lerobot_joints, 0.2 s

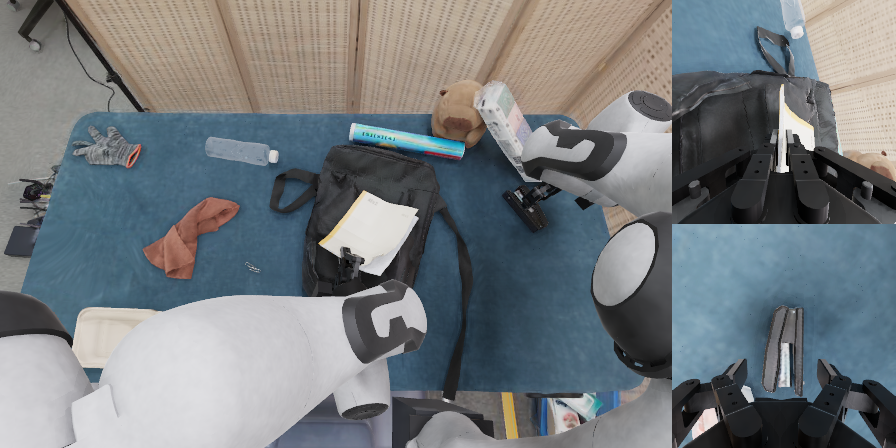R joints -15 25 -7 -120 5 144 78, 543 -463 72, 0 0 -100, -53 85 0, 72. L joints -44 7 -10 -155 106 127 87, 365 -13 98, 85 12 -52, 53 -28 80, 7. Camera 148 -8 853, 36 2 -93, 6 -100 0
{"right_j1.pos": -14.8, "right_j2.pos": 24.5, "right_j3.pos": -6.6, "right_j4.pos": -120.0, "right_j5.pos": 4.5, "right_j6.pos": 144.0, "right_j7.pos": 78.3, "right_grip.pos": 85, "left_j1.pos": -43.9, "left_j2.pos": 6.6, "left_j3.pos": -9.7, "left_j4.pos": -155.0, "left_j5.pos": 106.4, "left_j6.pos": 127.4, "left_j7.pos": 86.5, "left_grip.pos": 8}

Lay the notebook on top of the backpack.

{"right_j1.pos": -14.8, "right_j2.pos": 24.5, "right_j3.pos": -6.6, "right_j4.pos": -120.0, "right_j5.pos": 4.5, "right_j6.pos": 144.0, "right_j7.pos": 78.3, "right_grip.pos": 85, "left_j1.pos": -43.6, "left_j2.pos": 7.6, "left_j3.pos": -9.5, "left_j4.pos": -154.3, "left_j5.pos": 105.7, "left_j6.pos": 128.2, "left_j7.pos": 88.1, "left_grip.pos": 0}
